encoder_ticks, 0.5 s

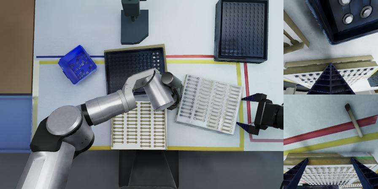R joints -2 -51 -10 -76 -78 83 -7, 258 -419 30, 9 36 -93, -97 24 0, 103. L joints -65 13 -70 -66 72 54 -46, 322 -151 26, -4 -41 -91, 97 -25 7, 0. Camera 300 5 765, 4 3 -100, 0 -100 -3
2028,1464,1930,1182,1158,2991,1963,103,1306,2194,1249,1299,2870,2664,1521,0

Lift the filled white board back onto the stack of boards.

2038,1444,1911,1172,1143,3012,1967,103,1301,2238,1255,1233,2871,2683,1489,53
